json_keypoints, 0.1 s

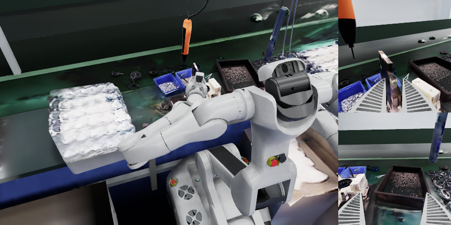R 356 -251 175, 93 1 -36, 0 -100 -3, 119. L 513 34 189, 86 -42 -29, -46 -88 -9, 30. Camera -528 529 1081, 67 -22 -71, -31 -95 0
{"right": {"points": [244.1, -251.6, 218.4, 356.0, -181.0, 176.9, 356.0, -320.0, 173.4]}, "left": {"points": [409.3, 84.4, 222.7, 501.1, 12.0, 186.4, 524.0, 55.8, 190.7]}}

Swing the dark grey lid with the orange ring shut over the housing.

{"right": {"points": [244.1, -251.6, 218.4, 356.0, -181.1, 176.9, 356.0, -319.9, 173.4]}, "left": {"points": [414.2, 69.7, 224.4, 503.3, -4.2, 184.4, 528.7, 36.2, 196.6]}}
